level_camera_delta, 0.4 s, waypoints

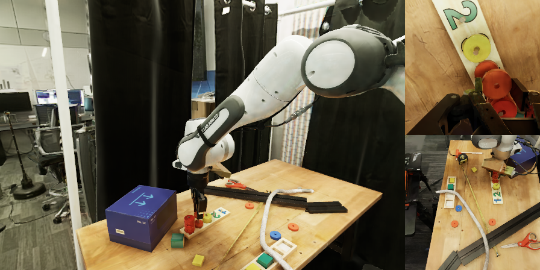R -25 469 717, 0 100 -1, 29 -1 -96, 36. Camera 537, -1 24 97, 100 2 0

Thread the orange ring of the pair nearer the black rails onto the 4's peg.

R499503503500500500490
